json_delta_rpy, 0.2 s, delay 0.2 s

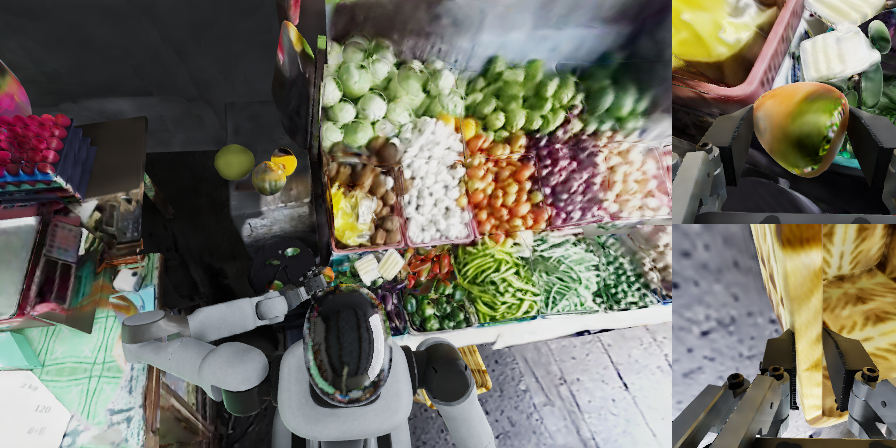R -22 -519 259, 41 -27 -87, 91 9 40, 19. L 400 21 644, 56 -64 -53, -82 -35 -44, 58. Camera -94 26 1868, 50 -3 -86, -6 -100 1

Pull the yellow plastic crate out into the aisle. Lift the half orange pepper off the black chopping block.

{"right": {"position": {"x": 13.9, "y": 3.2, "z": 0.9}, "rotation": {"roll": -0.8, "pitch": 2.8, "yaw": 0.3}, "grip": 0.07}, "left": {"position": {"x": -7.9, "y": -33.0, "z": 3.7}, "rotation": {"roll": 1.0, "pitch": -4.9, "yaw": -8.0}, "grip": 0.48}}
